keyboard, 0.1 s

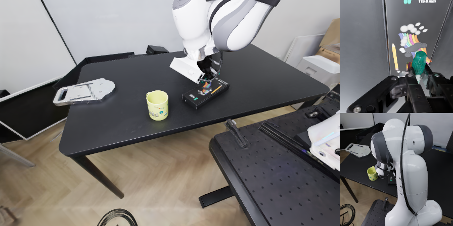R 162 352 535, 37 88 30, -62 -1 78, 17. Camera 454, -1 73 68, 100 1 0

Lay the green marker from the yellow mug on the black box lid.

> x17
